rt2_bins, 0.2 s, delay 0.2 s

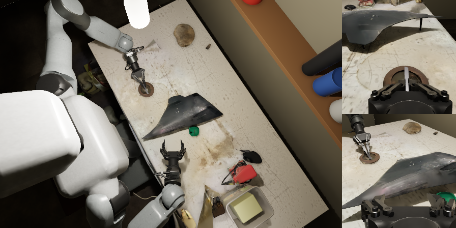R 291 -128 128, 39 72 -58, 88 -48 -1, 88. L 306 250 21, -4 -83 -55, -100 5 0, 8. Camera 247 -180 1160, 10 17 -98, 87 -49 0

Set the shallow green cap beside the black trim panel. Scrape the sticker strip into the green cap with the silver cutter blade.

0 128 128 128 128 128 128 1 129 128 128 129 127 128 180
